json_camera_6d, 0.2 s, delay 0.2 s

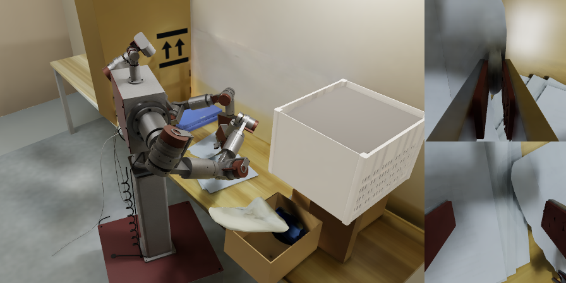R 35 63 2076, -31 60 74, -32 -80 51, 67. L 111 -8 2225, 6 85 52, 77 29 -57, 8. Camera 1308, 0 -83 -56
{"right": {"position": [0.035, 0.063, 2.076], "rotation": [-0.894, 0.077, -0.442, -0.322, -0.796, 0.512], "gripper": 0.067}, "left": {"position": [0.111, -0.008, 2.225], "rotation": [0.634, -0.434, 0.641, 0.771, 0.285, -0.569], "gripper": 0.008}}

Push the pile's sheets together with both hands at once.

{"right": {"position": [0.034, 0.103, 2.015], "rotation": [-0.990, -0.136, 0.041, 0.127, -0.723, 0.679], "gripper": 0.069}, "left": {"position": [0.117, 0.038, 2.147], "rotation": [0.731, -0.384, 0.564, 0.673, 0.265, -0.691], "gripper": 0.000}}
